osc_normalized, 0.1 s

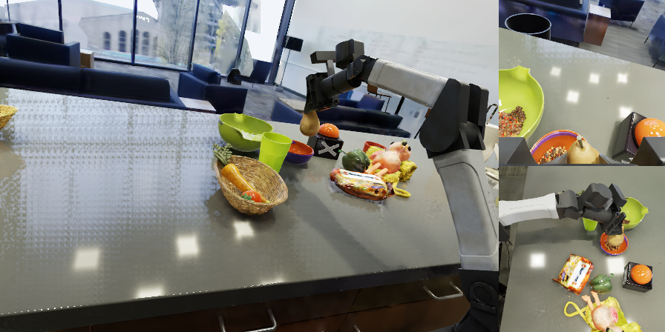R 626 25 178, 86 3 -50, 14 -97 18, 34. Camera -133 549 344, 83 -39 -40, -33 -92 21

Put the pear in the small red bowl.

[0.036, 0.030, -0.097, 0.002, 0.012, 0.012, 0.39]
